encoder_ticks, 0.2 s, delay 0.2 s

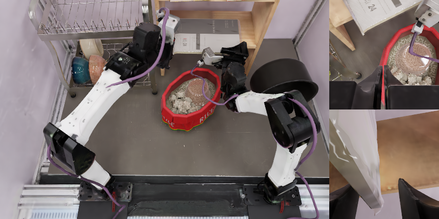R joints 25 108 57 58 33 -85, 508 -205 227, 99 -14 7, -9 -14 99, 48. L joints -33 90 97 -34 -2 -1, 392 61 321, 76 -45 -47, -51 -86 0, 0. Camera -160 36 950, 48 5 -88, 3 -100 -4
2329,3278,2696,2703,2420,1080,48,1671,3077,3154,1658,2021,2041,0

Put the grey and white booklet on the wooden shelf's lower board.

2341,3261,2658,2698,2423,1063,55,1666,3081,3153,1665,2012,2036,0
